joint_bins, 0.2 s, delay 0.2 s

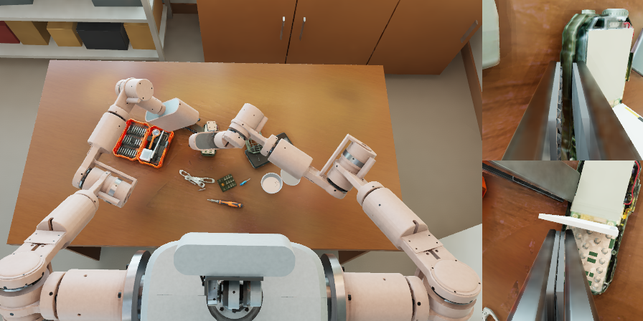R joints -34 110 31 -52 29 70 50, 506 108 71, 38 31 -87, 20 -95 -25, 0. L joints -134 -95 115 -50 -47 79 -18, 565 136 22, -1 -59 -81, -2 -81 59, 5. Camera -28 -7 1246, 37 0 -93, 1 -100 1

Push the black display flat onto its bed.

127 126 134 139 133 115 116 0 128 128 127 127 128 128 128 14
